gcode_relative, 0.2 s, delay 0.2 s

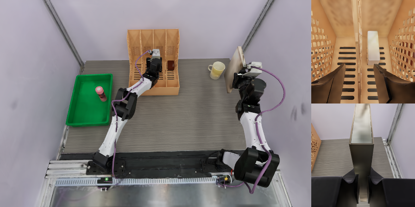R 390 -383 294, 99 -9 -5, -9 -100 1, 10. L 652 39 95, 96 1 -27, 1 -100 -1, 47. Camera -168 37 972, 50 0 -86, -2 -100 -1

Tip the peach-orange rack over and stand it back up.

T1 G91 G1 X0.0 Y0.0 Z0.0 A0.0 B0.0 C0.0 S0.0
T2 G91 G1 X-0.2 Y1.1 Z-0.3 A0.1 B0.2 C0.1 S0.0
